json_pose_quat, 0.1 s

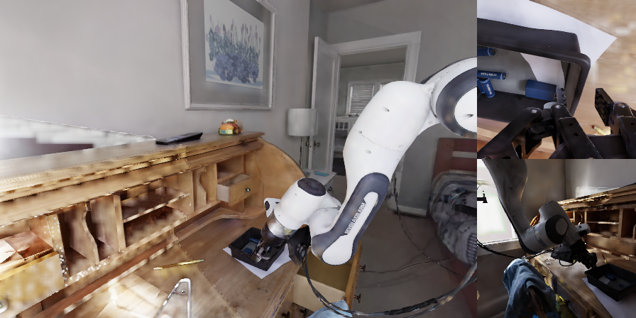R 660 185 61, 56 3 -83, -33 93 -19, 36. Camera 165 670 537, 75 -63 -21, -64 -77 -1
{"arm": {"position": [0.660, 0.185, 0.061], "rotation": [0.287, -0.188, 0.938, -0.043], "gripper": 0.036}}

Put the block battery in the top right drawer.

{"arm": {"position": [0.654, 0.174, 0.085], "rotation": [0.254, -0.295, 0.920, -0.047]}}
